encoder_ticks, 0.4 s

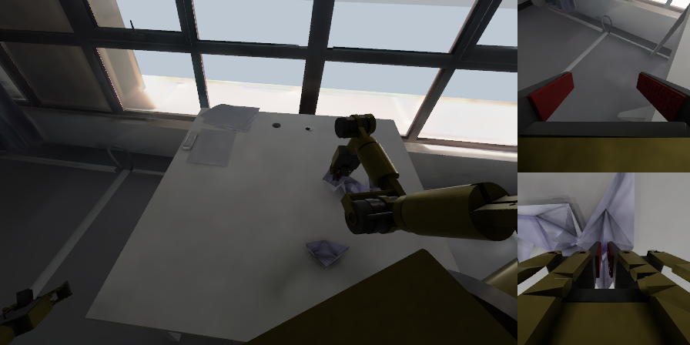R joints -55 86 -76 63 -8 -83 17, 580 -632 76, 24 -11 -96, 52 86 3, 9. L joints -78 -89 105 -106 18 49 -21, 554 433 67, 73 2 -68, 1 -100 -1, 83. Torso joints 295. Base. Head -24 46. Camera 56 -27 845, 64 -29 -71, -41 -91 0
1418,3028,1186,2769,1963,1108,2238,9,1161,1038,3246,843,2252,2608,1809,83,295,0,0,2048,1774,2568

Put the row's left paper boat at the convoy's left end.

1409,3037,1184,2790,1963,1098,2218,10,1161,1038,3246,843,2252,2608,1809,83,295,0,0,2048,1775,2568
